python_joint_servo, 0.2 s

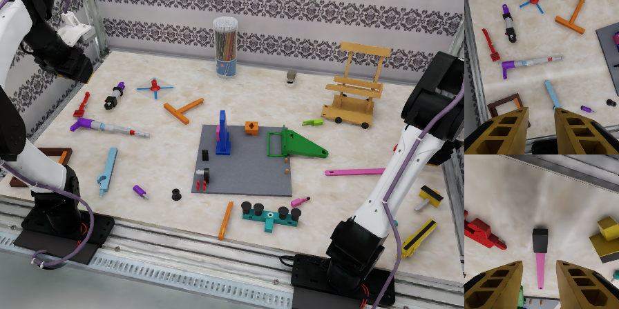R joints -31 126 103 -76 -11 42, 350 -473 61, -3 24 -97, -96 -26 -3, 33. L joints 17 65 76 -78 11 23, 232 333 249, 42 -7 -90, -17 -99 0, 25. Camera -433 -181 755, 69 17 -70, 23 -97 -1
right.servo_j([-0.548, 2.195, 1.804, -1.322, -0.198, 0.735])
right.gripper.move(0.033)
left.servo_j([0.304, 1.131, 1.326, -1.353, 0.196, 0.406])
left.gripper.move(0.025)

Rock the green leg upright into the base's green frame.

right.servo_j([-0.530, 2.214, 1.764, -1.261, -0.183, 0.756])
right.gripper.move(0.034)
left.gripper.move(0.026)
